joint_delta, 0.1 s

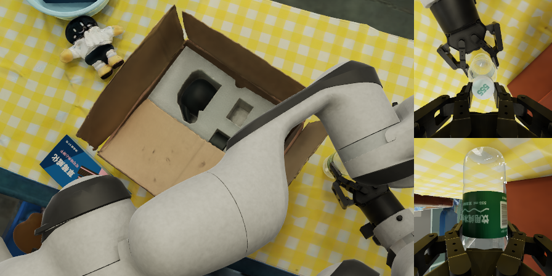R joints 7 24 -35 -143 103 100 -25, 498 -288 109, 63 71 -31, -74 67 0, 56. L joints -51 38 5 -73 -2 110 63, 502 -285 229, 1 1 -100, -43 90 1, 30. Camera 248 -42 1102, 19 7 -98, 35 -94 0

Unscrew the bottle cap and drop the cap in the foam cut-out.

R500499500499505504502460 L471508540507462495205470
